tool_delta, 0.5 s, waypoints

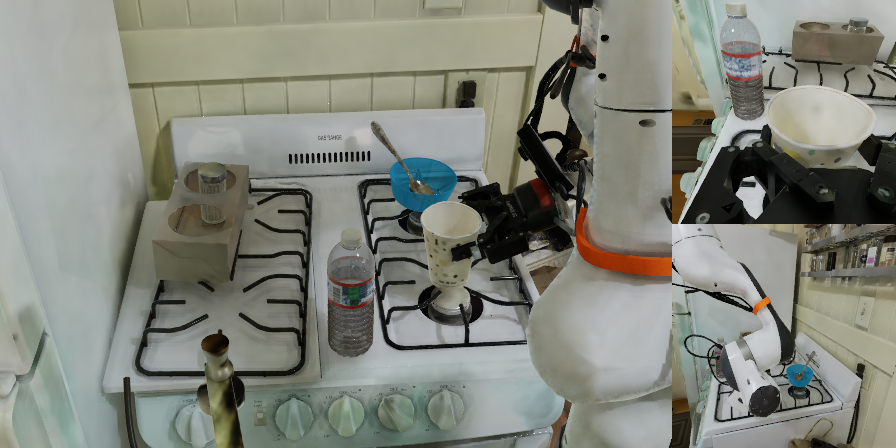R 160 629 864, -94 33 -9, -11 -2 99, 81. Camera 759, 0 57 82, 100 0 0

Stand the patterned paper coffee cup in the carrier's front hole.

R672520601501499502499
